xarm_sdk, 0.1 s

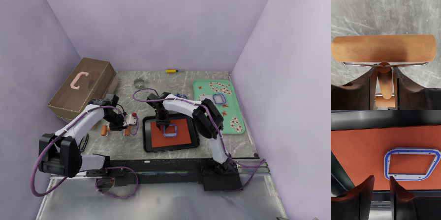R 234 0 42, 0 1 -100, 4 -100 -1, 27. L 215 237 93, 0 -36 -93, -100 -3 1, 23. Camera -120 9 862, 50 -3 -86, -2 -100 2
right.set_servo_cartesian([233.6, 0.2, 41.8, -179.4, 0.0, 2.3])
right.set_gripper_position(252)
left.set_servo_cartesian([215.4, 237.3, 92.9, 179.3, -21.0, -87.8])
left.set_gripper_position(212)

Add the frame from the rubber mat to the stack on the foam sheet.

right.set_servo_cartesian([235.0, -6.7, 21.5, -180.4, 1.0, 2.5])
right.set_gripper_position(260)
left.set_gripper_position(0)
